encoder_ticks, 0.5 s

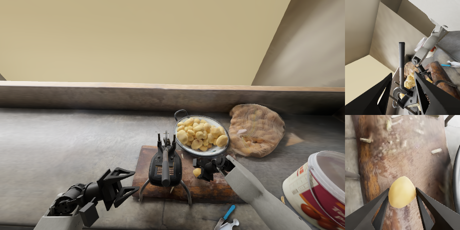R joints -7 -34 29 105 23 -38 63, 481 -112 92, 18 45 -87, 97 -22 9, 59. L joints -28 22 19 -129 27 -41 73, 310 188 404, 16 -97 21, -53 -26 -81, 51. Torso joints -65. Base. Camera 155 62 810, 79 -1 -62, 0 -100 1
1974,1656,2378,3247,2305,1614,2770,59,1735,2303,2267,578,2359,1581,2883,51,-65,0,0,2048

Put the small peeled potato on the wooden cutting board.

1985,1672,2368,3236,2326,1627,2773,72,1735,2303,2267,578,2359,1581,2883,52,-65,0,0,2048
